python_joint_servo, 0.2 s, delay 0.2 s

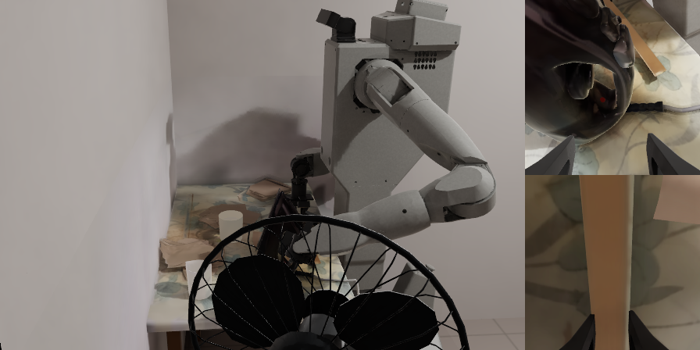R joints 27 -27 27 129 78 -36 89, 207 -116 30, 1 8 -100, 100 1 1, 23. L joints -39 63 13 -104 27 -40 78, 295 365 160, -13 -88 -46, -90 30 -32, 49. Camera 551 1733 893, -10 -93 -34, -99 11 0
right.servo_j([0.473, -0.473, 0.467, 2.251, 1.356, -0.621, 1.549])
right.gripper.move(0.023)
left.servo_j([-0.677, 1.103, 0.228, -1.809, 0.480, -0.700, 1.370])
left.gripper.move(0.049)

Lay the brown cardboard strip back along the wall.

right.servo_j([0.499, -0.518, 0.318, 2.356, 1.313, -0.581, 1.469])
right.gripper.move(0.000)
left.servo_j([-0.675, 1.106, 0.231, -1.810, 0.478, -0.697, 1.369])
left.gripper.move(0.050)
